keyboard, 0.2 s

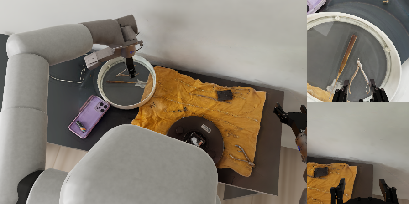R 427 844 310, 7 57 82, 100 0 -9, 70. L -91 996 519, -1 100 0, -35 0 94, 44. Camera 1023, 0 93 36, 100 0 0

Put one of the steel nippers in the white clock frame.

L> f2 x44
